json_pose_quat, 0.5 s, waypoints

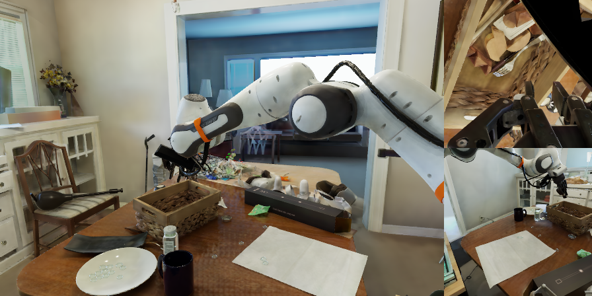R 836 -273 214, 43 -23 -87, 89 28 36, 24. Camera 217 545 533, 45 -87 -20, -89 -46 -1
{"arm": {"position": [0.836, -0.273, 0.214], "rotation": [0.247, 0.599, 0.760, 0.042], "gripper": 0.024}}

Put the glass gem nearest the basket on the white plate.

{"arm": {"position": [0.751, -0.231, 0.217], "rotation": [0.182, 0.398, 0.899, -0.012]}}
